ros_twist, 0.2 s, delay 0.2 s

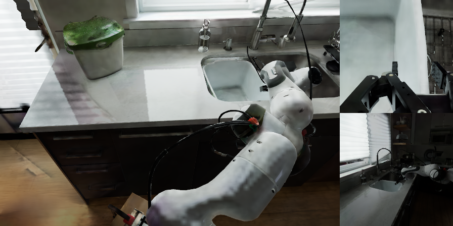R 906 -35 -59, 52 40 -75, 62 -79 1, 53. Camera -118 -4 705, 60 33 -73, 48 -88 0

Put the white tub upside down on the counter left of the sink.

twist: {linear: {x: -0.002, y: -0.003, z: 0.003}, angular: {x: 0.00, y: -0.01, z: 0.00}}
gripper: {position: 0.053}
